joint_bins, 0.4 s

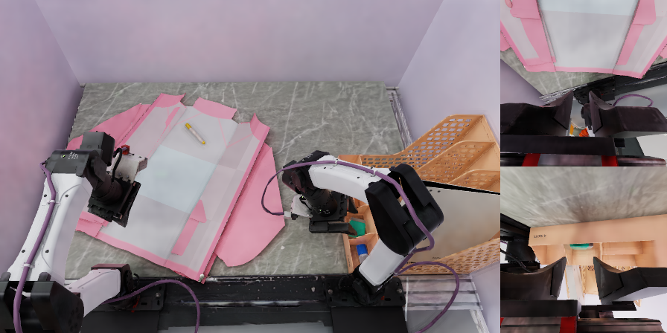R joints 36 96 54 -74 20 -39, 168 -283 77, -12 -51 -85, 98 -20 -2, 58. L joints -1 64 59 -78 3 18, 153 304 155, 14 -6 -99, -34 -94 1, 34. Camera -177 8 937, 52 -3 -86, -2 -100 2

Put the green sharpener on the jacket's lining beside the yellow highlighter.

128 128 128 128 128 128 171 128 128 128 128 128 128 98
